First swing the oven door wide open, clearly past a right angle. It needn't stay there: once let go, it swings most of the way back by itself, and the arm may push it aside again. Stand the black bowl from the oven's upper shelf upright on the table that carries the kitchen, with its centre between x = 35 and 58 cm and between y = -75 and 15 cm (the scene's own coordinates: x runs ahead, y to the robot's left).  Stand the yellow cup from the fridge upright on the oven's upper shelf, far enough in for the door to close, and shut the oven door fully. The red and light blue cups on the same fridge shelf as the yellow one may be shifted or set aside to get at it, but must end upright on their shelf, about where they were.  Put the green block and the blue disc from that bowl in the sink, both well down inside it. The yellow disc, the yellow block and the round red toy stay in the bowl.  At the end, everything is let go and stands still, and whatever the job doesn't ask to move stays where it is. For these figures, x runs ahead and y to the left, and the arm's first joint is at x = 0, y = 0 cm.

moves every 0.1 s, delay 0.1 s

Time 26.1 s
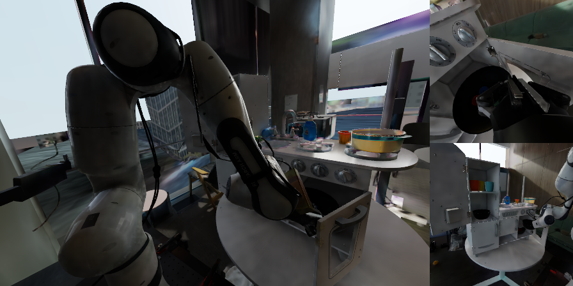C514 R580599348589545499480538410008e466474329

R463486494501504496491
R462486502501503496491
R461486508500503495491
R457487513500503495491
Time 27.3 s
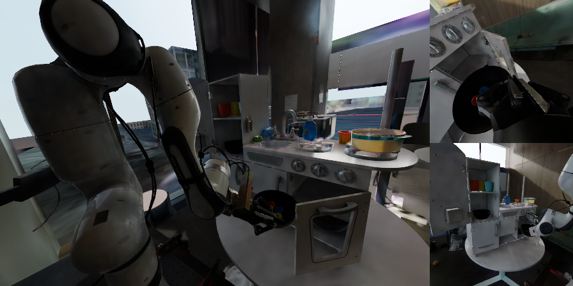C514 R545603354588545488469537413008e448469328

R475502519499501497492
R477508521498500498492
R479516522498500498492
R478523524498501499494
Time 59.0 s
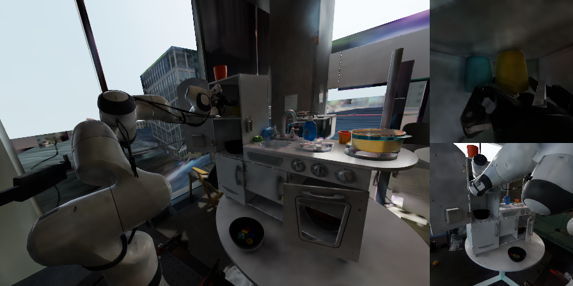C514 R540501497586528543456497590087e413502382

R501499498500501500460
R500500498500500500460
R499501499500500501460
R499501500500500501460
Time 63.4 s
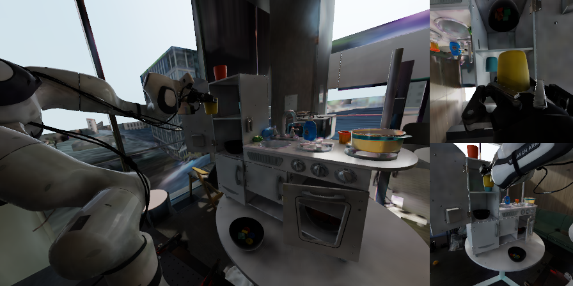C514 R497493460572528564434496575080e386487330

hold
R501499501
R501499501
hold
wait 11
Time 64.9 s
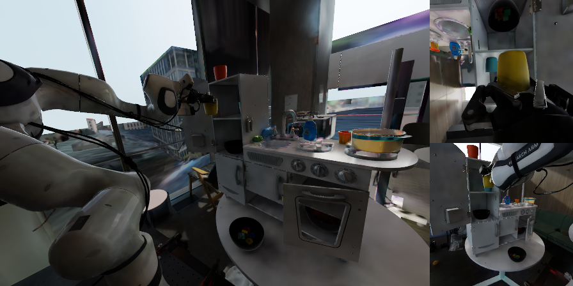C514 R498493460572528564435496576080e386487330

hold
R501499501e502498500
R502501500499500501490e503498499
R505504498e504497499
R508508496498502502490e505495498
R511512494497503503490e507494497
R514516491496504503490e509492496
R518520486495504504490e511491494
R521525482494505505490e512490493
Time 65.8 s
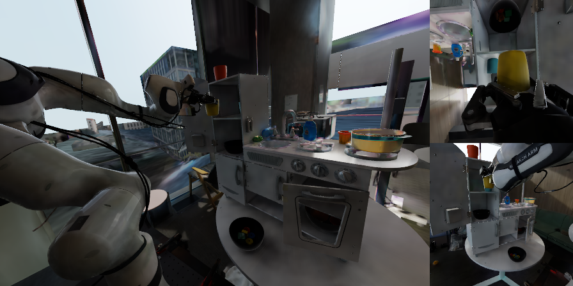C514 R500495459573530561437495578080e388486331

R523529479494506505490e513489492
R523533477493507505490e514488491
R524537474493507505490e515488490
R524541472493507506490e517487489
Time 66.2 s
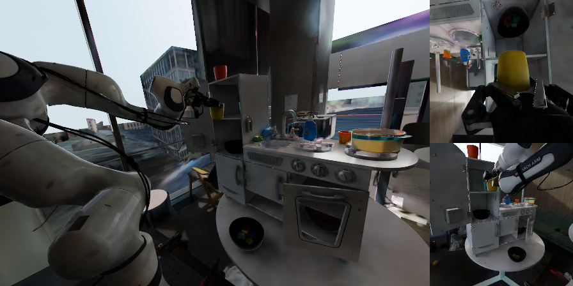C514 R508502454576535554443496582080e391484330

R524545469493508506490e518487488
R524548467493508506490e519487487
R523551464493508506490e520486487
R523553462492509506490e520487487
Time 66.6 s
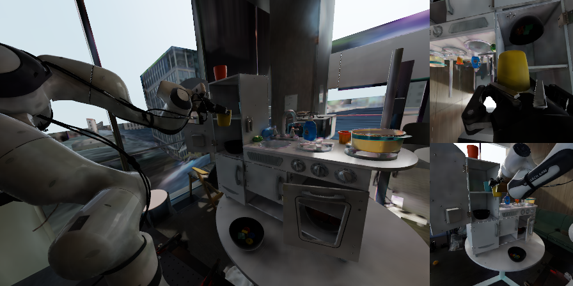C514 R516513446579541545451498587080e395481330

R522554460492509505490e521487487
R521555458492509504490e521487487
R520556456493508504490e522488487
R519557455493508503490e522488488
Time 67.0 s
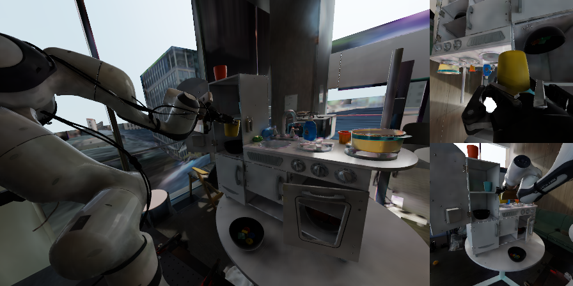C514 R525527435582546534461502592080e400478328

R517557454494507503490e522488488
R516556454494507502490e523489489
R514555454494506502490e523490489
R512553455494505501490e522490489
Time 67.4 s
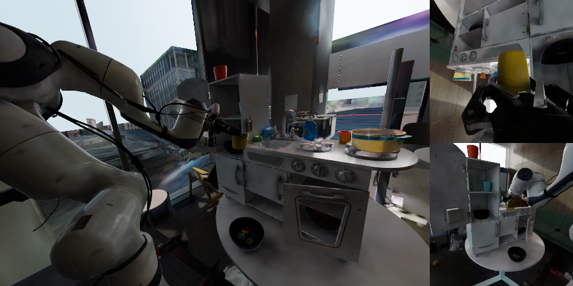C514 R532541421584548524469506595080e406475327

R510552456494504501490e522491490
R508550458495503500490e522491490
R506549459496502500490e521492490
R504546461496501500490e521493491
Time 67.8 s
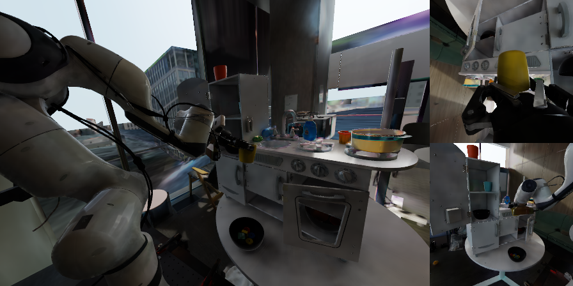C514 R537553409586549518475510596080e411473326

R502544464496500500490e520493491
R500542467497499500490e519494492
R499539470497498500490e518495492
R498537473498498500490e517495493
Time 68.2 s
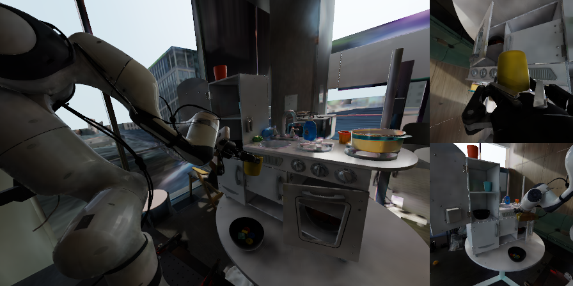C514 R540563398586548515477511597080e416471325

R497534475498497500490e516496493
R495531479498497500490e515496493
R494529482498496500490e513497493
R493526485498496500490e511497494
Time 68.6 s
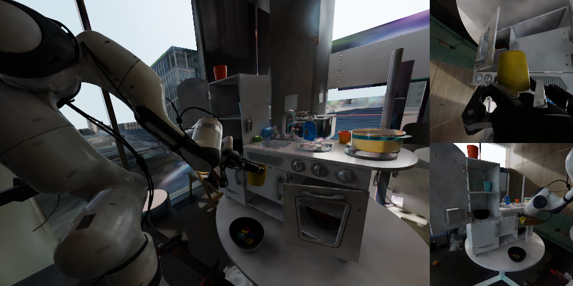C514 R541570392586548515477511597080e420470325

R492523488498496500490e509498494
R492520490498496500490e508498494
R492516493498496500490e506499494
R491513496498496500490e504499494
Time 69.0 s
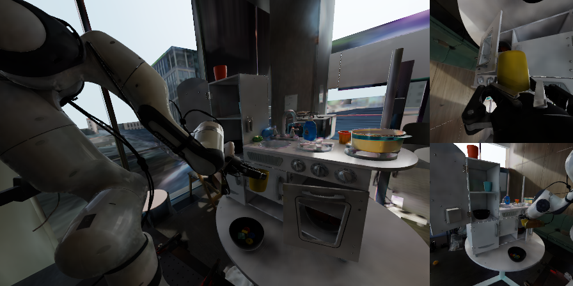C514 R542573389586548516476511596080e421470325

R491511497498497500490
R491510498498497500490
R491510498498497500490
R491510498498497500490
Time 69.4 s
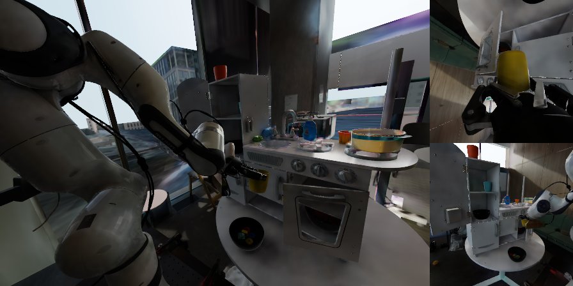C514 R541574389586548517475512596080e422470324

R493509498498497500490
R495506498
R498503499
hold
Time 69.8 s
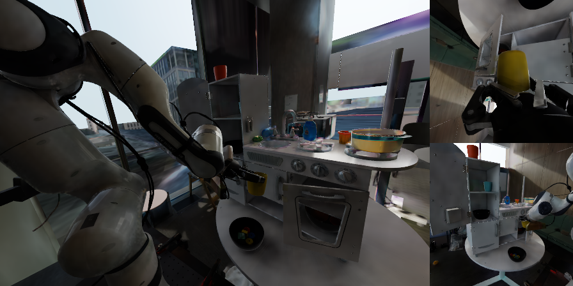C514 R539576388586548518473513595079e422470323

hold
hold
R512506504500497500490
R523512507499493501490
R534518511499492501490
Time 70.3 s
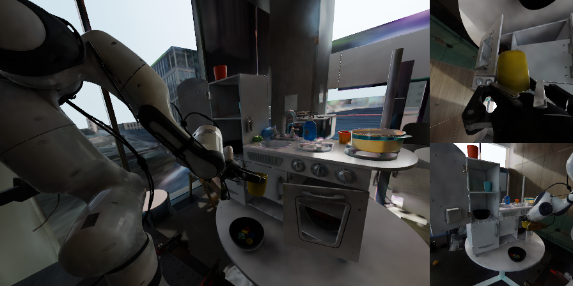C514 R540577388586547520470514594079e426469324

R541521516499491502490
R542521519499494503490
R540519520499496503490
R537515520500498503490
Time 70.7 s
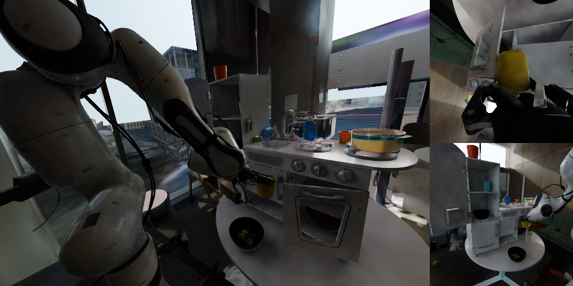C514 R551581390584548525464516592079e438468327

R535511518
R527507510
R520504502
R511503495500501501490
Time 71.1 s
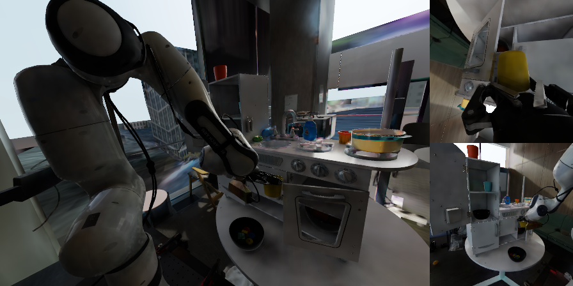C514 R558584393583548526462515591079e447469329

R506501492500504500490
R503501489500506499490
R501501487500508499490
R499504476499510498490
